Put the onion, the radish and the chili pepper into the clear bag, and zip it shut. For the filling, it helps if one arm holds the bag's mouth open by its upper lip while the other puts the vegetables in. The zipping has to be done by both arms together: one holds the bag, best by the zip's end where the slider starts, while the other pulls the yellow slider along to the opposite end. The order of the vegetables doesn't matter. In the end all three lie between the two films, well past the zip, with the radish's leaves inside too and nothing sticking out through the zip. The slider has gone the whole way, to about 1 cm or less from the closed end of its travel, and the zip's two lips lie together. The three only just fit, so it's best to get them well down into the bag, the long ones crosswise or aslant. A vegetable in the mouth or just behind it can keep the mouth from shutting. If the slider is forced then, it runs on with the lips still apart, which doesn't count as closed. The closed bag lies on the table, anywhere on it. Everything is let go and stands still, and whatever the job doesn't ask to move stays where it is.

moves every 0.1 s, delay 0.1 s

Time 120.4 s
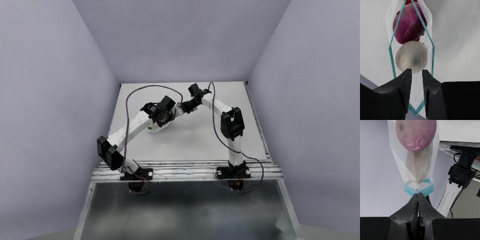C560 R484696374422560484546537419002 L465687360507589545551536422016

R502507501 L495498500502502502500
R502507501 L496498500502502502500
R502507501 L496498500502502502500
R502507501 L497496501502502502500
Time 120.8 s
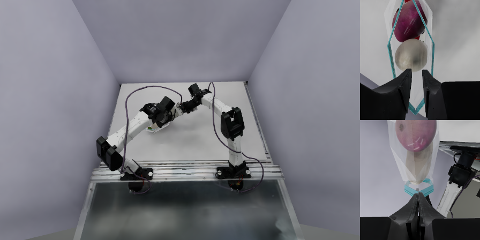C560 R484696374422561484546537419002 L464687360507589546551536422016

R502506501 L497497501
R502506501 L498498501
R502506501
R502506501
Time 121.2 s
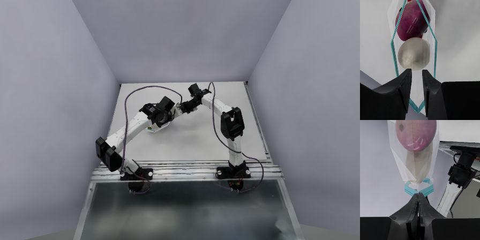C560 R484696374422561484546537419002 L464686360506588547550538422016

R502506501
R501505501
R501505501
R501505501
R501505501
R501505501
R501505501
R501505501
R501505501
R501504501
R501504501
R501504501
R501504501 L497501501500498502500
R501504501 L493503503501497503500
R501504501 L491504505501496505495
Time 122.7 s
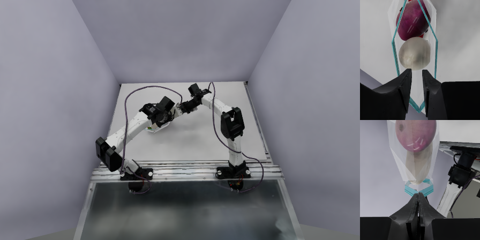C560 R484696374422561484546537419002 L463686360506588547549539422016

R501504501 L491506506501496505495
R501504501 L496509508500497504500
R501504501 L501512509499497503500
R501504501 L505514509499498503500
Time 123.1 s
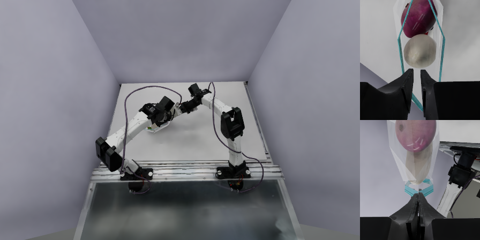C560 R484696374422561484546537419002 L462686361503587549549542424011

R501504501 L508516511499498502500
R501504501 L507516510
R501504501 L505516508
R501504501 L501518505
